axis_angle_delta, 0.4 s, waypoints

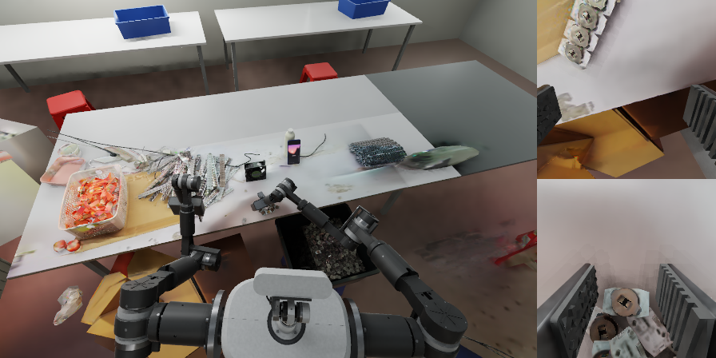R 629 108 24, 42 28 -86, 54 -84 0, 37. L 485 429 86, -2 -1 -100, -1 -100 1, 80. Camera -119 50 1163, 63 2 -78, 5 -100 2

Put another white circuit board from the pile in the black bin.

right position: -0.1 0.0 -0.7; rotation: -0.61 0.52 0.60 0.1; gripper: 3.0
left position: 0.0 0.0 0.0
